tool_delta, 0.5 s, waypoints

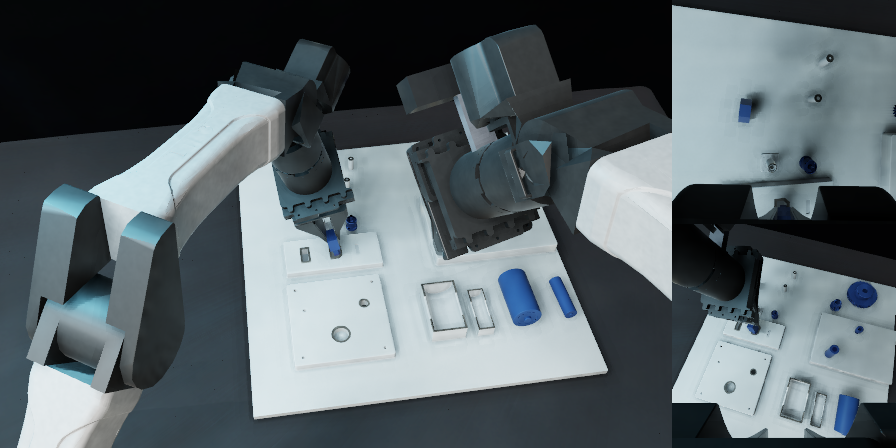R 104 531 430, -25 79 56, 91 0 41, 31. L -18 666 554, 16 93 34, 96 -22 14, 9. Camera 708, -1 76 65, 100 2 0

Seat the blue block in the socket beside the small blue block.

R501500500500500500500 L500499502500500500491
